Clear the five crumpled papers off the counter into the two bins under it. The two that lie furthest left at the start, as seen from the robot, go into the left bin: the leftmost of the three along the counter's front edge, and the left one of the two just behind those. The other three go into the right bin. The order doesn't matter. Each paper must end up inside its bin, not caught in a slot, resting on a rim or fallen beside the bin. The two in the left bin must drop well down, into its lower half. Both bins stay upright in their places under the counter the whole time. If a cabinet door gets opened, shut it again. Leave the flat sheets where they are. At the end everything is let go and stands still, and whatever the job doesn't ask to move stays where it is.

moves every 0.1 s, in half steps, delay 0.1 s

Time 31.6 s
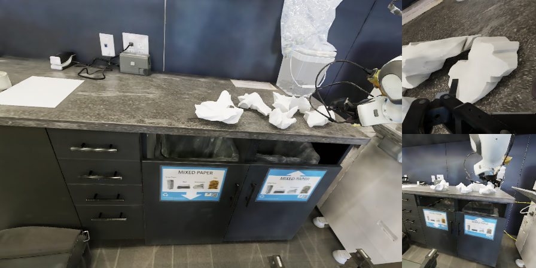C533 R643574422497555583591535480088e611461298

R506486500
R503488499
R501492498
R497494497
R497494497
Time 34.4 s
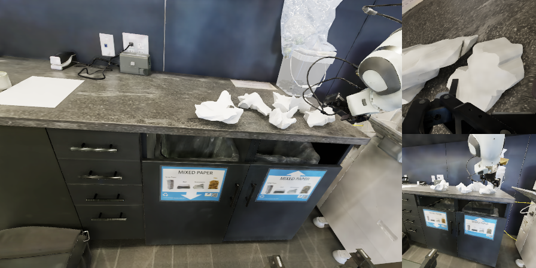C533 R643577430501563577590534472088e610466305

R511534542
R508530539
R507528536
R507530534
R507530534
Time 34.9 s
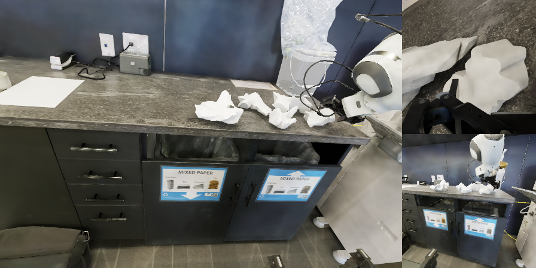C533 R644580434501563577590533471088e611470309

R507526528
R507522523
R508520520
R507516517
R507516517
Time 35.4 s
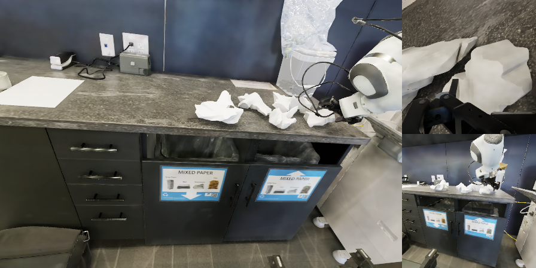C533 R644582436501563577590533471088e612472311

R505514516
R502512511
R500508506
hold
hold
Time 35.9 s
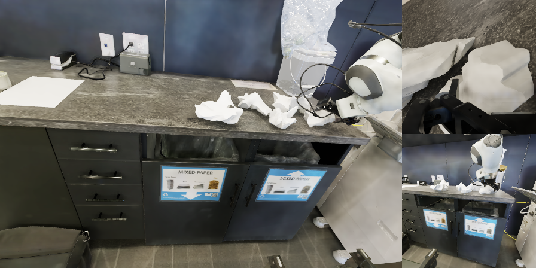C533 R645584438502564577590532470088e612474313

R501494498
R499494497
R499496496
R499496496
R499496496
R499496496
R499496496
R499496496
R499496496500500500460
R499496496500500500460
R499498496500500500460
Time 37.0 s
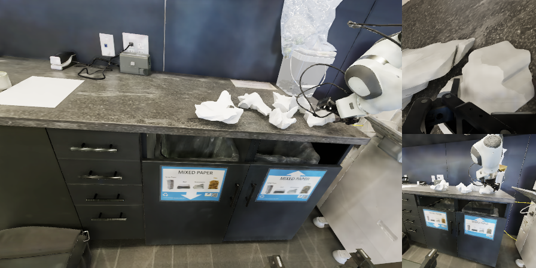C533 R645584438503564577590532470081e612474313

R499500496499500502460
R500504494499500502460
R499504496499500502460
R499502497500500500460
hold
